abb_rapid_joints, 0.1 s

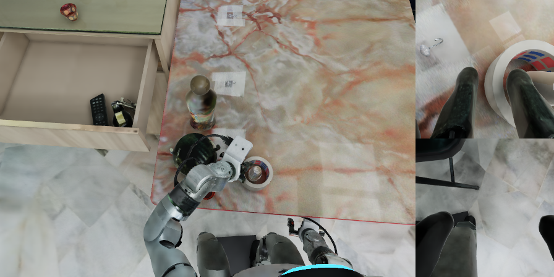R joints -11 -2 -15 75 3 -6 -1, 168 -212 115, 44 -14 -89, -22 -97 5, 78. L joints -49 33 -38 -1 -72 62 17, 330 8 377, 43 -52 -74, -64 -75 15, 24. Camera 102 111 1132, 37 0 -93, -5 -100 -2
T_ROB_R: MoveAbsJ [-11.1,-1.5,-14.8,75.3,2.5,-6.2,-0.8], vmax, fine, tool0;
T_ROB_R: g_MoveTo 78.0;
T_ROB_L: MoveAbsJ [-48.7,32.7,-38.2,-1.3,-72.5,61.8,17.0], vmax, fine, tool0;
T_ROB_L: g_MoveTo 24.3;

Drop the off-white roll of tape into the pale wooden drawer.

T_ROB_L: MoveAbsJ [-48.1,32.7,-40.2,-0.4,-71.0,61.2,15.8], vmax, fine, tool0;
T_ROB_L: g_MoveTo 0.0;
